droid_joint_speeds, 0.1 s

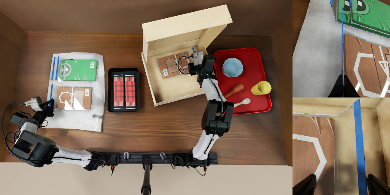R joints -7 129 85 -5 -9 -20, 560 -289 36, 66 9 -75, 24 -97 10, 58. L joints 64 121 67 -15 57 40, 316 546 49, 84 -22 -50, -1 -92 39, 1. Camera 154 0 1056, 18 0 -98, 1 -100 0

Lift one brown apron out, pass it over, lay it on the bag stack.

[0.00, 0.00, 0.00, 0.00, 0.00, 0.00, 0.39, 0.00, 0.00, -0.01, 0.03, -0.01, -0.02, 1.00]
